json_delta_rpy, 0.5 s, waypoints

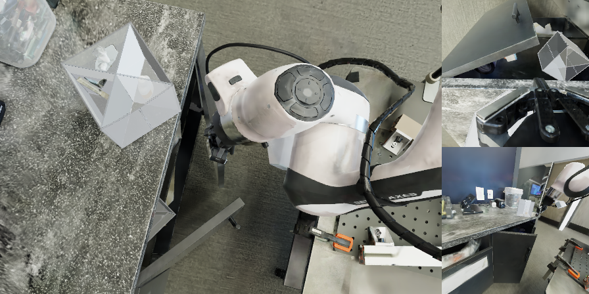R 608 29 446, 35 1 -94, -8 100 -2, 4. Camera 533 205 1208, 6 -20 -98, -96 -30 0

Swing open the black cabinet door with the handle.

{"arm": {"position": {"x": 36.6, "y": 15.0, "z": -59.2}, "rotation": {"roll": 1.3, "pitch": -1.1, "yaw": -0.4}, "grip": 0.00}}
